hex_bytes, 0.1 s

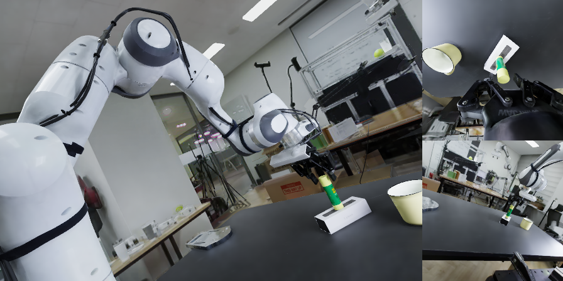R 307 233 806, 23 96 17, -59 0 81, 58. Camera 381, 3 -6 100, 90 44 0

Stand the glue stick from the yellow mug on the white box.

800800800800800800525
